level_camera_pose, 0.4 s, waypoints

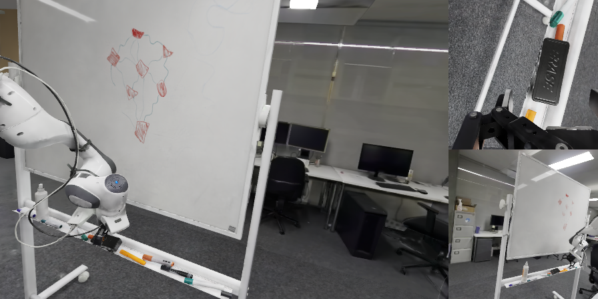R -411 571 795, -33 84 44, -1 -46 89, 88. Camera 685, 3 21 98, 99 -13 0
R397643449467584544499454589088

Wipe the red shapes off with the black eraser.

R397646454472580553522451584088
